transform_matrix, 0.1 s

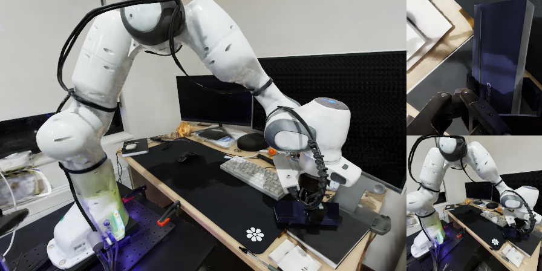R 521 341 61, -5 11 -99, -47 87 12, 60. Camera 565 -211 502, -56 75 -35, 81 59 -5
matrix: -0.879 -0.474 -0.051 0.521 -0.476 0.872 0.111 0.341 -0.008 0.122 -0.993 0.061; gripper: 0.060

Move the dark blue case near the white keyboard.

matrix: -0.887 -0.459 -0.053 0.519 -0.462 0.883 0.088 0.333 0.007 0.103 -0.995 0.088; gripper: 0.019
